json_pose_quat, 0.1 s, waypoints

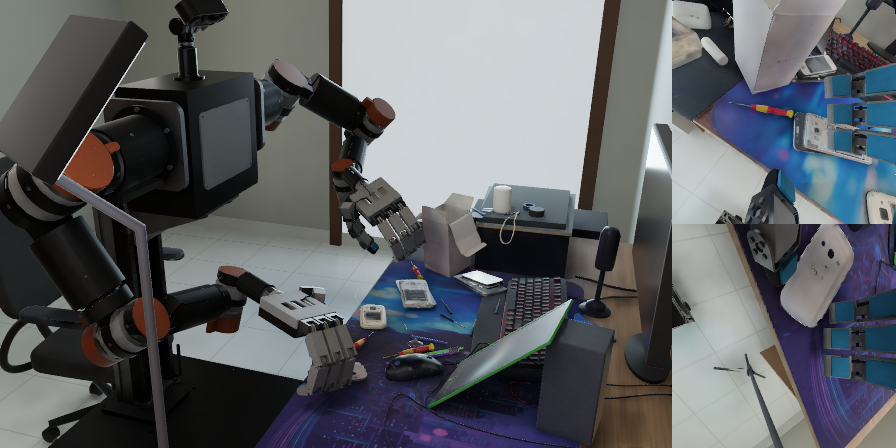R 433 -289 28, 0 -11 -99, -51 86 -10, 49, tips -99 -57 141, -111 -128 142, -78 -135 136, -52 -151 133. L 417 217 91, 27 35 -90, 93 -34 14, 57, tips -101 59 139, -109 131 141, -82 147 140, -51 156 134. Camera 847 -1352 754, -32 88 -34, 94 34 0
{"right": {"position": [0.433, -0.289, 0.028], "rotation": [0.017, 0.262, -0.963, 0.055], "gripper": 0.049, "thumb": [-0.099, -0.057, 0.141], "index": [-0.111, -0.128, 0.142], "middle": [-0.078, -0.135, 0.136], "ring": [-0.052, -0.151, 0.133]}, "left": {"position": [0.417, 0.217, 0.091], "rotation": [0.066, -0.790, -0.570, -0.217], "gripper": 0.057, "thumb": [-0.101, 0.059, 0.139], "index": [-0.109, 0.131, 0.141], "middle": [-0.082, 0.147, 0.140], "ring": [-0.051, 0.156, 0.134]}}

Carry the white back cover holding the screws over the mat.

{"right": {"position": [0.432, -0.298, 0.022], "rotation": [0.017, 0.249, -0.967, 0.055], "gripper": 0.048, "thumb": [-0.099, -0.058, 0.141], "index": [-0.111, -0.129, 0.142], "middle": [-0.079, -0.136, 0.136], "ring": [-0.052, -0.152, 0.133]}, "left": {"position": [0.416, 0.217, 0.090], "rotation": [0.068, -0.787, -0.573, -0.217], "gripper": 0.058, "thumb": [-0.100, 0.061, 0.138], "middle": [-0.081, 0.145, 0.139]}}
